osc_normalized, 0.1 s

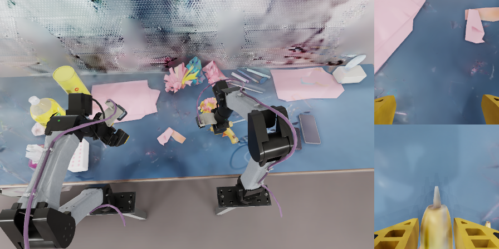R 295 -180 42, -2 18 -98, 98 17 2, 27. L 240 209 168, 37 -36 -86, -68 -74 1, 75. Camera -115 -34 851, 47 -3 -88, -5 -100 0

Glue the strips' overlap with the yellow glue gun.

[0.001, -0.003, 0.005, -0.003, -0.003, 0.003, 1.00, 0.000, 0.000, 0.000, 0.000, 0.000, 0.000, -0.62]
